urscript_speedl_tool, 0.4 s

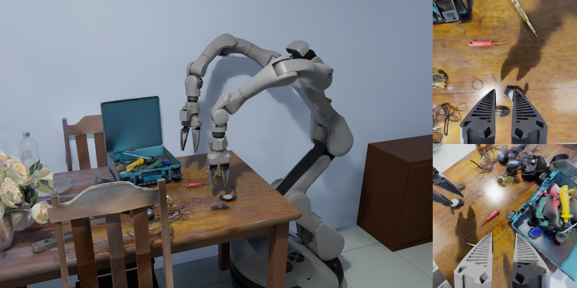R -139 687 1813, -8 98 -21, -92 1 38, 60. L 9 780 1588, 0 100 1, 96 0 29, 48. Camera 850, 0 34 94, 100 0 0

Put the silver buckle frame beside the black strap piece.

speedl(in_tool([0.000, 0.000, 0.000, 0.00, 0.00, 0.00]), a=5) # right
rq_move(125) # right
speedl(in_tool([0.010, -0.009, 0.008, -0.01, 0.00, 0.74]), a=5) # left
rq_move(154) # left
